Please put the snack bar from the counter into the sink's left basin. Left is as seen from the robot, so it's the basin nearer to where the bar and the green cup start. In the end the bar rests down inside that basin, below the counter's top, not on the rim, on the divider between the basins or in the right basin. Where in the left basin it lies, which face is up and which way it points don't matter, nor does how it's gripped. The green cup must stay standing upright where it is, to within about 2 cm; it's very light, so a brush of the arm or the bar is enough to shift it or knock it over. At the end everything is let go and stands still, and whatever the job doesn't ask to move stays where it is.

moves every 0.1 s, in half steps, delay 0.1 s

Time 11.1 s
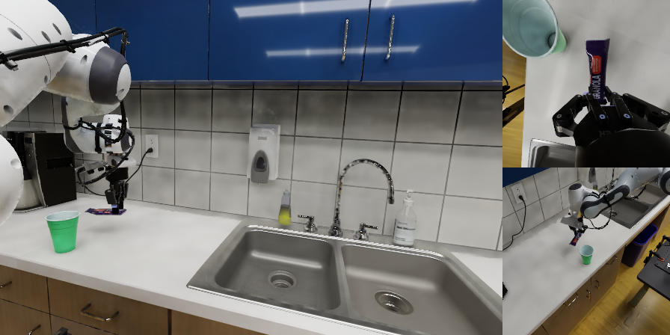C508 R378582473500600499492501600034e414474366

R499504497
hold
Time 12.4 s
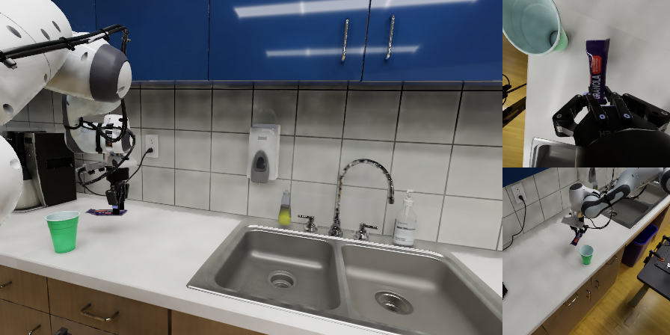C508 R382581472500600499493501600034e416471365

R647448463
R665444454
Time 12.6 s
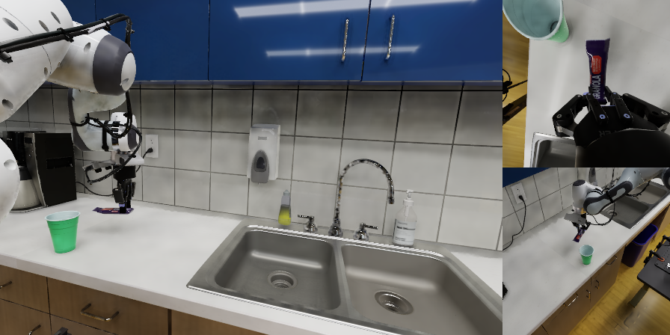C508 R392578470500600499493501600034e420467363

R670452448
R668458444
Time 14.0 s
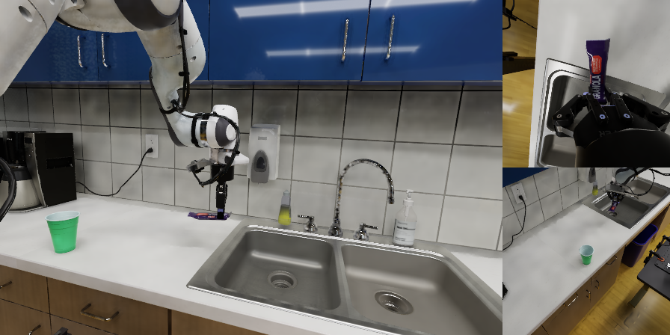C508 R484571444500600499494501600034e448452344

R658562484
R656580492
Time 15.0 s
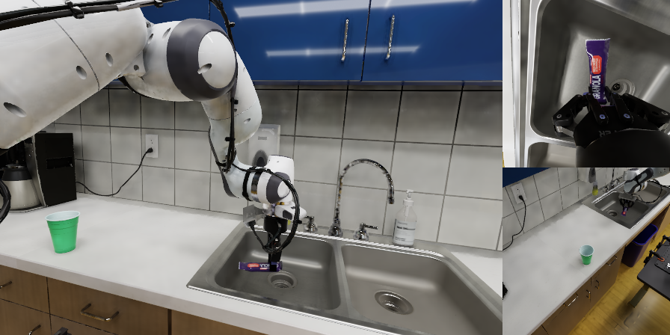C508 R522611432498600499494501600034e469479352

R526616532502496496490
R523602530502496496490
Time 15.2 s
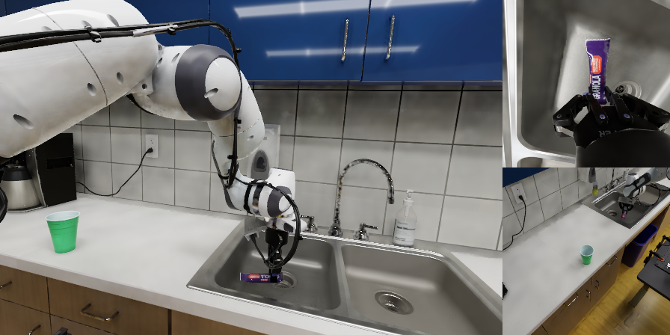C508 R523620433498600499494501600034e471485354

R519584528502496496490
R517570527502494496490
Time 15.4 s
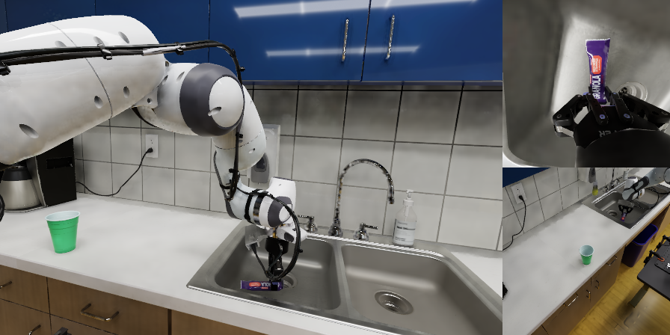C508 R524625433498600499495501600034e472490355

R515556526503494495490
R512546524503494495490
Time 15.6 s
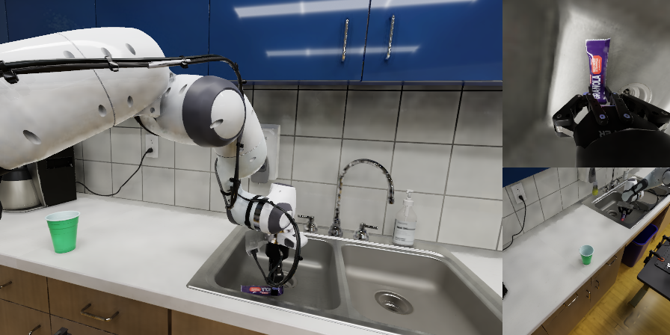C508 R525629434498600499494501600034e472493355

R511540522500494496490
R510536519500494496490
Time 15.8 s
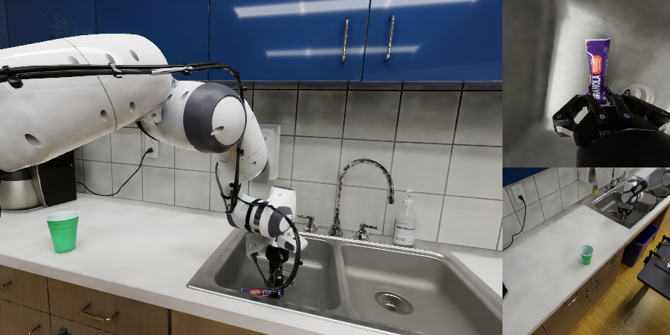C508 R525631434498600500494500600034e472495356

R508530518500494496490
R508526518500496496490
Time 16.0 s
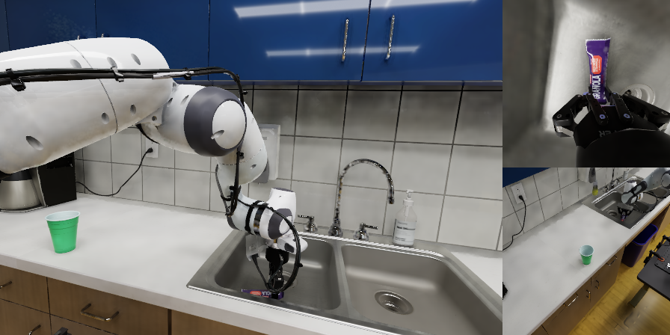C508 R525632434498600500494500600034e472496356

R507522517500496496490
R507520517500496496490
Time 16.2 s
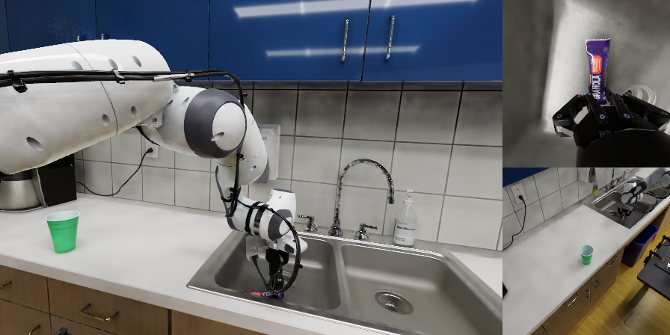C508 R525632434498600500494500600034e472496356

R507518517
R508518515
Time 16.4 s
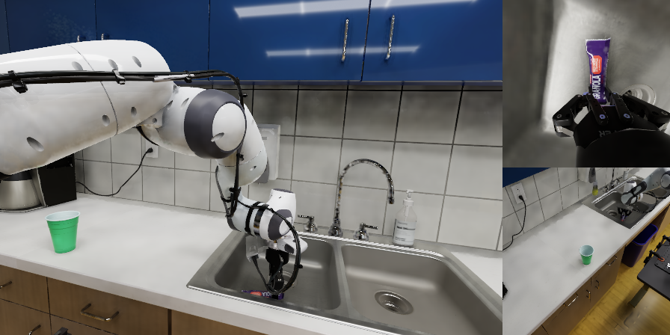C508 R525632435499600500494500600034e472497356

R506518514
R503514511
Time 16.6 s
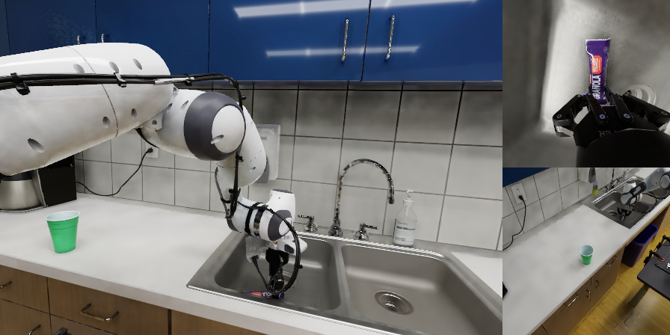C508 R525634435499600500493500600034e472498357

R503508506
R504502502
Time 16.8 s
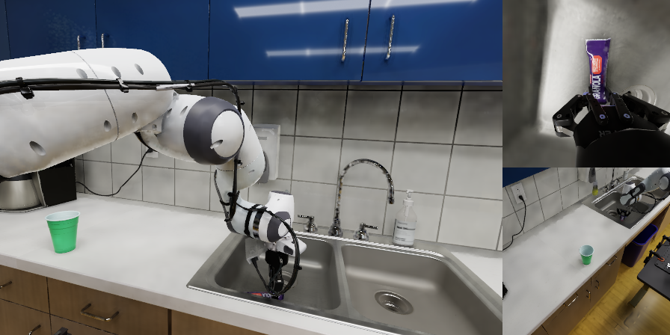C508 R526635436500600500492500600034e472500358

hold
hold
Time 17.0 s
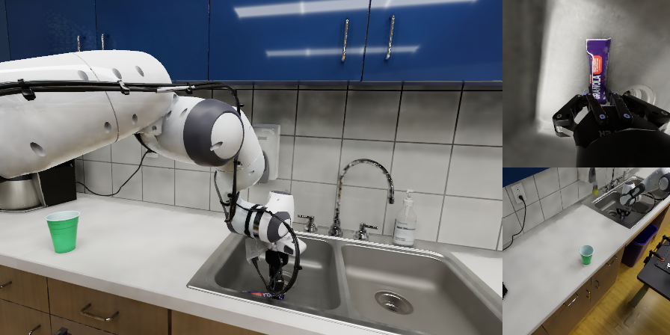C508 R526635437500600500492500600034e472500358

R500500496
R500500496
R500500496
R500500496
R498500495
R498500495
R497500496
R497500496
R497500496
R497500496
R497500496
R497500496
R497500496
R497500496499500502526
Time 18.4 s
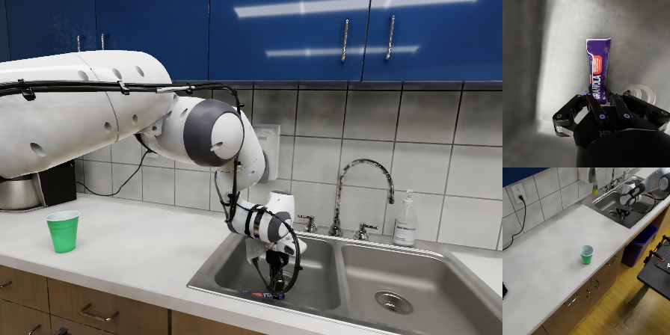C508 R526635437500600500492500600034e472500358

R497500496499500502526
R497500496499500502526
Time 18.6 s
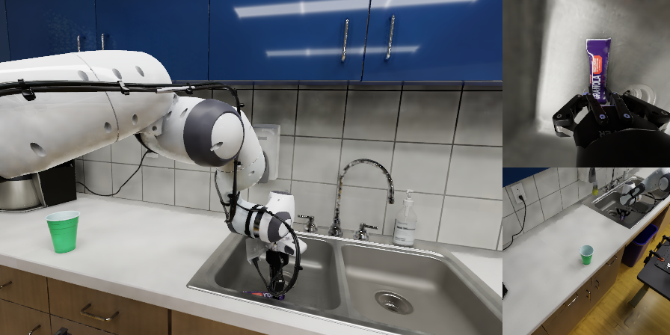C508 R526635436500600500492500600041e472500357

R499496502500500500518
R498492508500500500509
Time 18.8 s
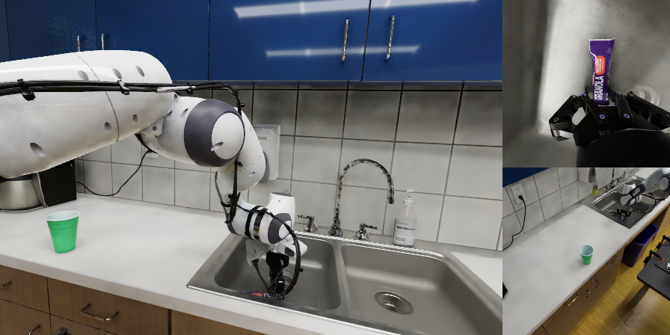C508 R526636435500600499493501600059e472500357

R497492510
R499492511
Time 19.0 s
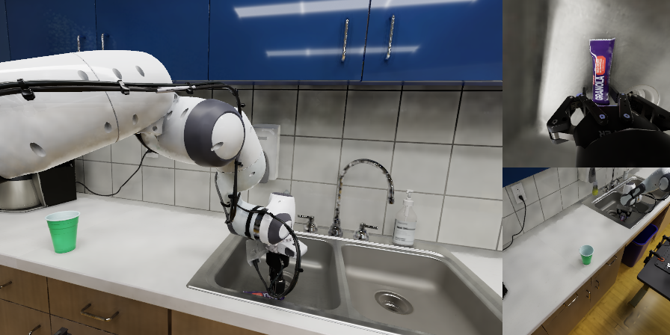C508 R526635435500600499492501600059e472500357

R501492507
R502494505
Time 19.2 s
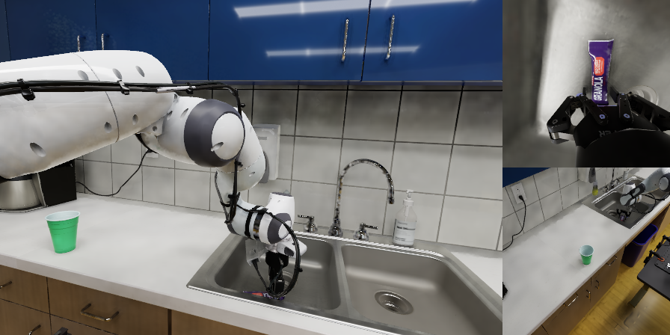C508 R526635436500600500492500600059e472500357

R502496501
hold
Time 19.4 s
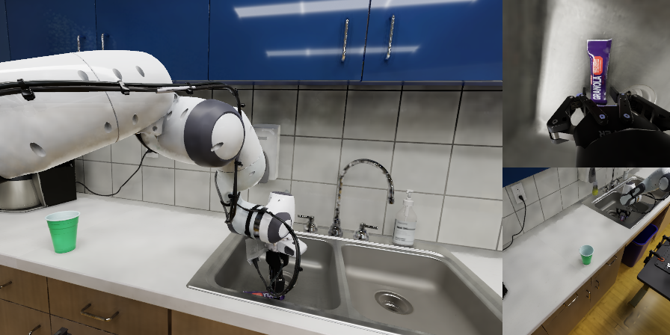C508 R526635436500600500492500600059e472500357

hold
R499484497500500500528
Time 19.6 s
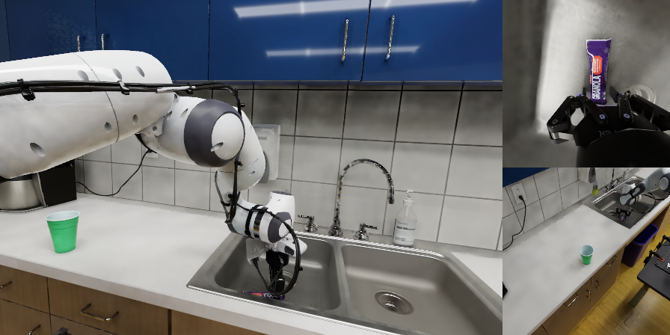C508 R526635437500600500492500600059e472500357

R499468497500500500528
R498428495500500500525
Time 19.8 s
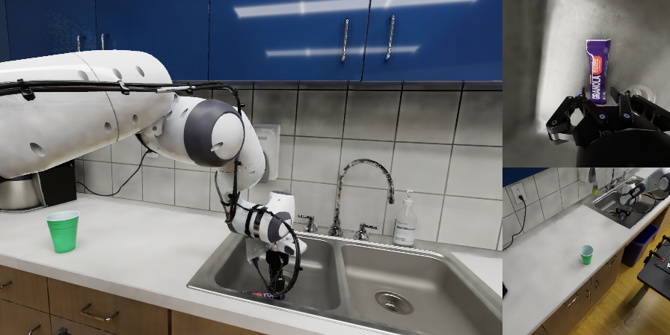C508 R526634437500600500492500600072e472499357

R496394491497500501515
R492356482497500501506
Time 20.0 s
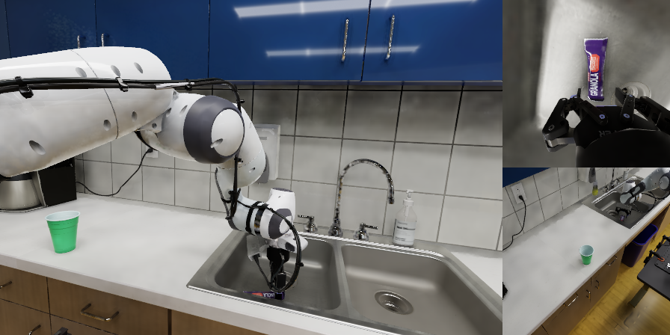C508 R527629438501600501492499600087e471496357

R486328475
R479314462
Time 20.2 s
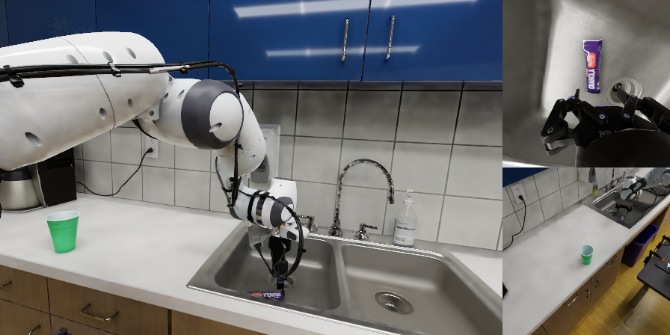C508 R528618439501600501492499600087e470489355

R474312450
R472330442
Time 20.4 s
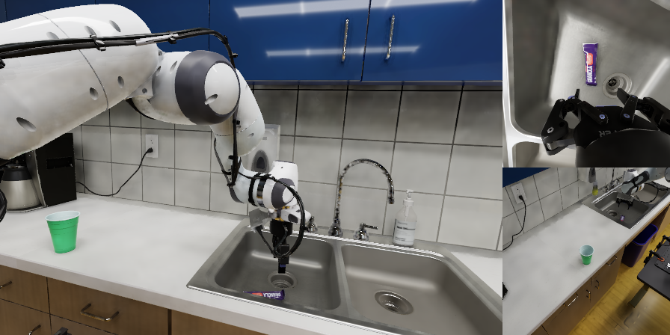C508 R528603438502600501492500600087e468479353

R473350436
R476390439
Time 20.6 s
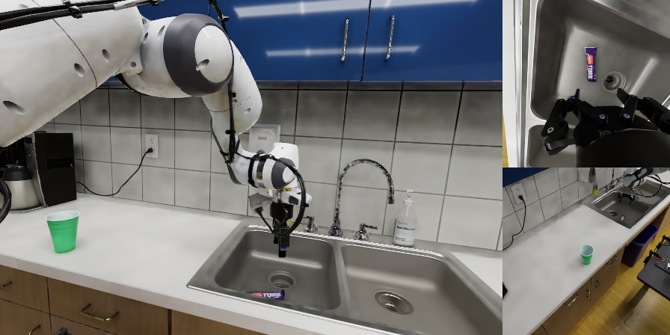C508 R527591436501600500493500600087e465470349

R478424448
R482462461
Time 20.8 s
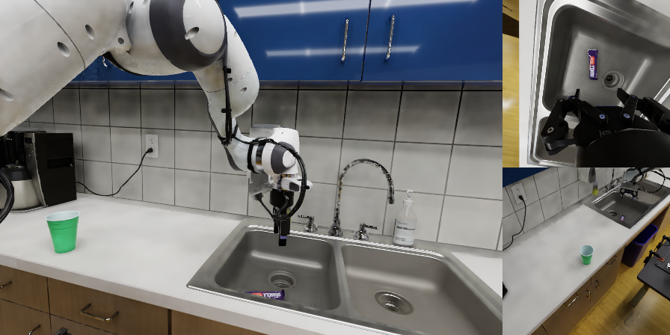C508 R526583433501600500493500600087e463464346

R486486472
R490500481
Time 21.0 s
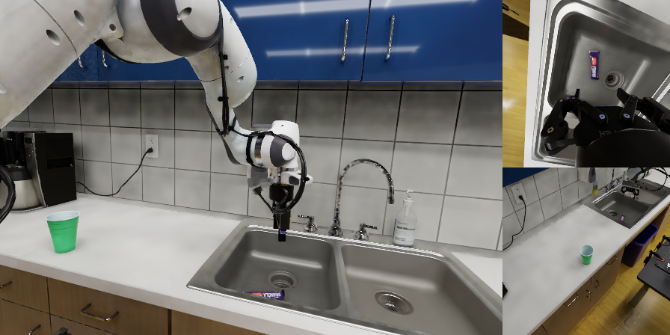C508 R525581431501600499493501600087e462462345

R494504486
R497502489
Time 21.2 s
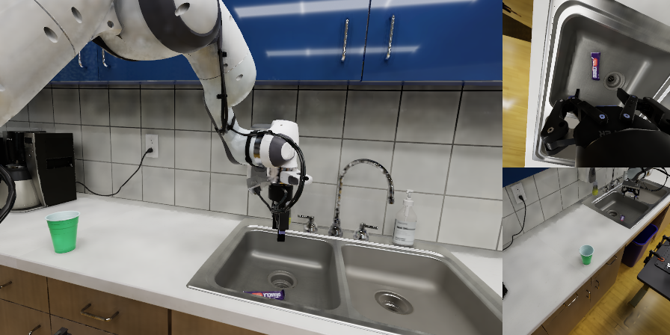C508 R524581430501600499493501600087e462461344

R498498492
R499498493
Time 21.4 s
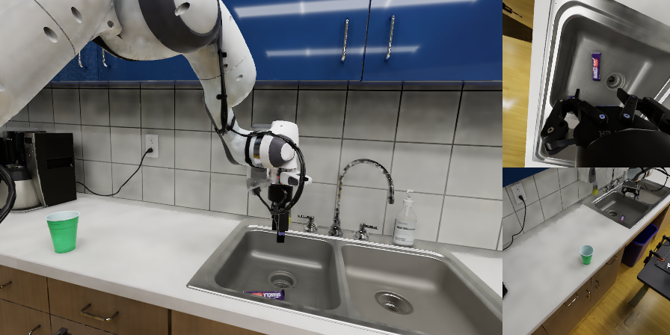C508 R524582430500600499492501600087e462461344

R499496497
hold
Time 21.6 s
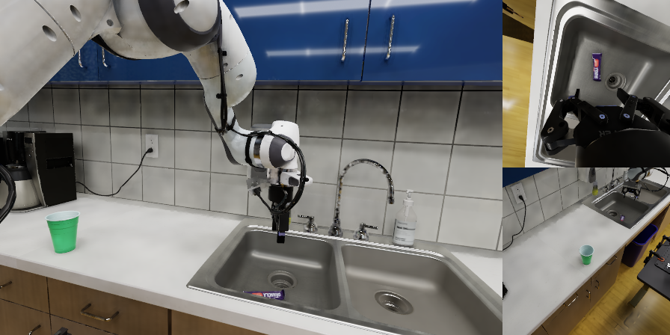C508 R524581429500600499492501600087e462461344

R500498504
R502502505
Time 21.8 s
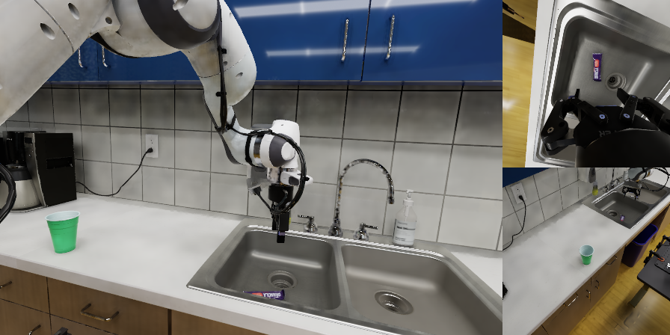C508 R524581429500600499492501600087e462460343

R502502505
R503504504
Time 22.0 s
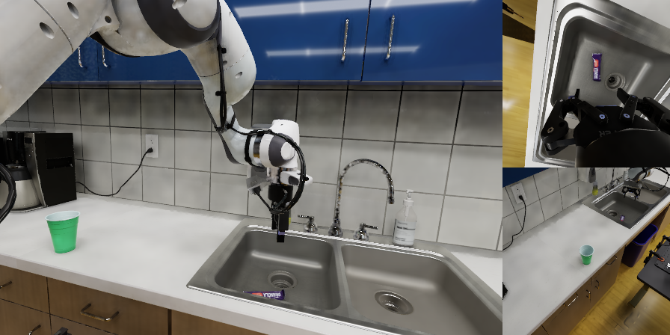C508 R524581429500600499492501600087e462460343

R504502502
hold
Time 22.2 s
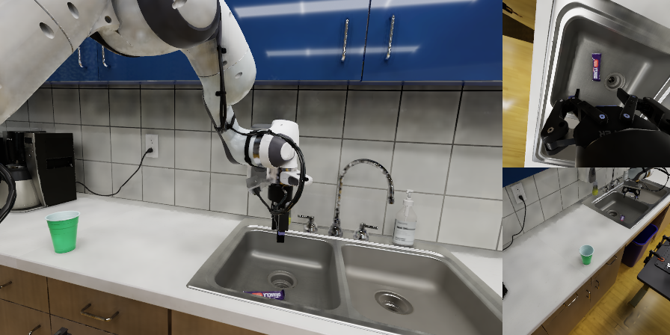C508 R524581429500600500492500600087e462460343

hold
hold
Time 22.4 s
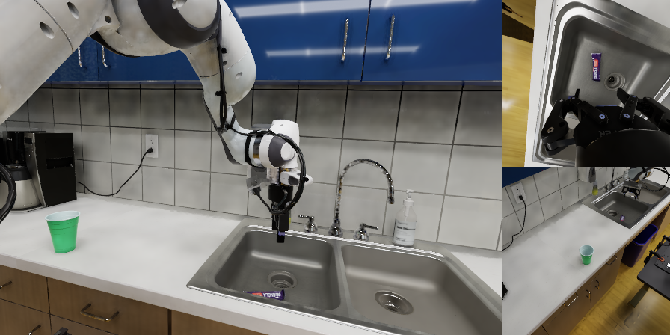C508 R524581429500600500492500600087e462460343

hold
hold
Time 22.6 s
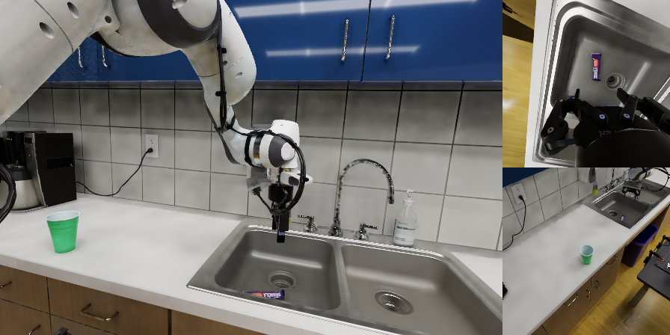C508 R524581429500600500492500600087e462460343

hold
hold
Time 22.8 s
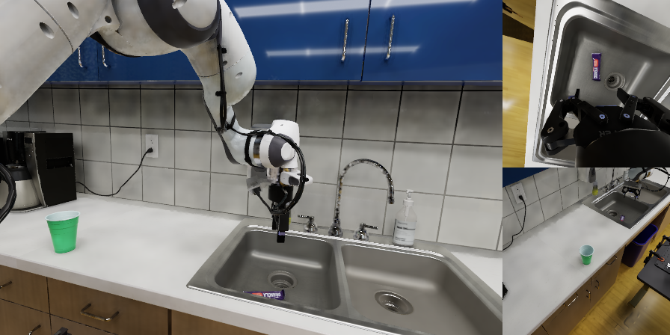C508 R524581429500600500492500600087e462460343

hold
hold
